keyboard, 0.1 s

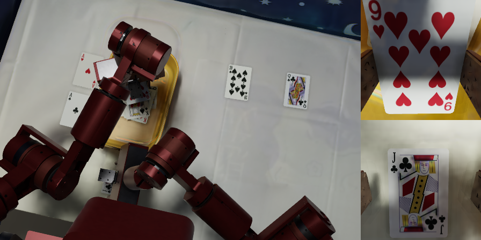R -144 1170 129, -33 94 7, 19 -1 98, 71. L -107 1154 354, 0 100 0, -97 0 -24, 55. Camera 1208, 0 97 23, 100 0 0

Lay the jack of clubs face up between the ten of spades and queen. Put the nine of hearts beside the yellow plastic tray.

R> f3 L> x5
